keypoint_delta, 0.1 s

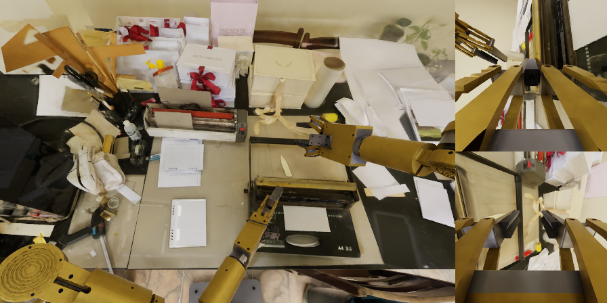R 243 497 335, -16 76 63, 3 -64 77, 43. L 169 557 167, 56 36 75, -4 91 -41, 0. Camera 703, 3 88 48, 100 -4 0

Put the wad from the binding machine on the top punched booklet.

R500500500500503496500497503 L549515471529500473533500472
